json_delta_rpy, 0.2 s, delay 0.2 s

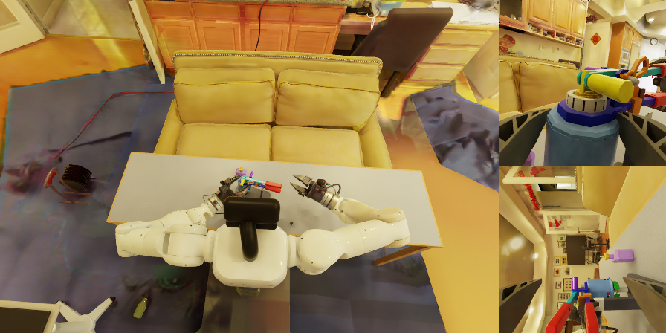R 391 -190 376, 50 86 -1, 0 -1 -100, 83. L 389 51 351, 68 -73 7, -74 -67 10, 63. Camera -164 -8 1500, 49 3 -87, 6 -100 0

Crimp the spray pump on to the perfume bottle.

{"right": {"grip": 0.98}, "left": {"position": {"x": 0.0, "y": 0.1, "z": -5.0}, "grip": 0.24}}
